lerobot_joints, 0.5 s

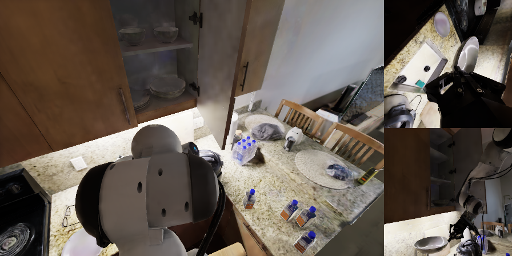R joints 13 0 -29 -143 71 134 -34, 510 -15 449, 41 58 -71, 43 56 71, 5. Camera -94 -19 1199, 73 -29 -62, -36 -93 1
{"j1.pos": 13.2, "j2.pos": 0.1, "j3.pos": -28.6, "j4.pos": -143.3, "j5.pos": 71.2, "j6.pos": 134.2, "j7.pos": -34.3, "grip.pos": 6}

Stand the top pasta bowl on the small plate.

{"j1.pos": 20.9, "j2.pos": 17.5, "j3.pos": -17.4, "j4.pos": -142.2, "j5.pos": 99.9, "j6.pos": 137.1, "j7.pos": -56.9, "grip.pos": 0}
